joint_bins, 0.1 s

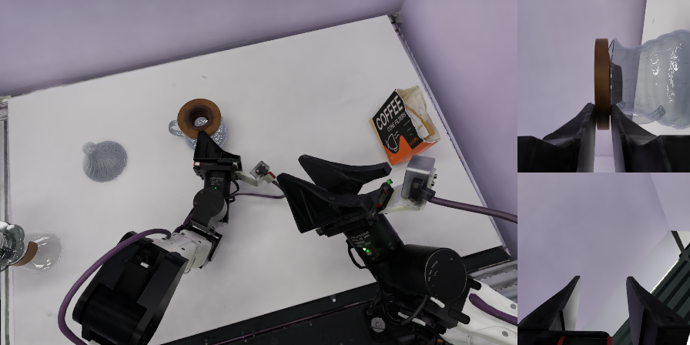R joints 46 52 31 40 23 29, 269 -94 355, 88 36 32, -48 67 56, 56. L joints -41 132 57 74 -24 90, 472 35 103, 96 -29 0, 0 -1 -100, 13. Camera 138 -3 781, 31 -8 -95, -25 -97 0

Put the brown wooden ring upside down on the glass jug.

128 128 128 128 128 128 160 128 128 128 129 128 128 0
